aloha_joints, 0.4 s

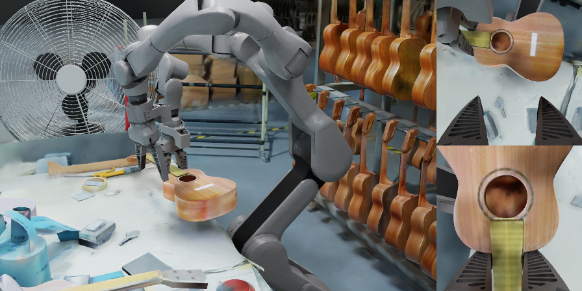R joints 43 -46 -107 -146 59 -79 20, 286 -113 107, -2 1 -100, 97 24 -2, 65. L joints -81 21 141 -105 -34 -17 -55, 398 55 220, -15 -5 -99, -35 94 1, 115. Base. Camera 731 1522 853, -33 -88 -34, -94 35 0
[-1.408, 0.359, 2.468, -1.828, -0.599, -0.302, -0.962, 0.96, 0.743, -0.806, -1.861, -2.547, 1.032, -1.379, 0.350, 0.54, 0.000, 0.000, 0.000]

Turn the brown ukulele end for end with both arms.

[-1.482, 0.522, 2.535, -1.949, -0.492, -0.316, -0.974, 0.97, 0.656, -0.752, -1.880, -2.360, 1.465, -1.354, -0.167, 0.21, 0.000, 0.000, 0.000]
